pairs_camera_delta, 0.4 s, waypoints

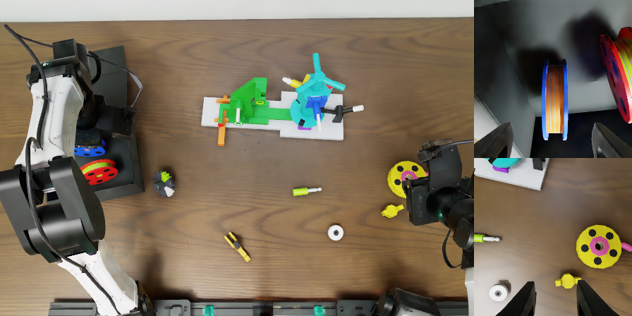R 321 48 722, -10 -26 96, 98 -18 5, 28. L -322 -52 871, -20 32 92, 2 95 -33, 52. Camera 915, -2 -33 -94

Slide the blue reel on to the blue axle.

R: position x=+0 y=+0 z=+0 rotation rx=+0.1 ry=+0.0 rz=+0.0 grip=+1 | L: position x=-11 y=+6 z=+11 rotation rx=+0.0 ry=+0.2 rz=+0.5 grip=+1
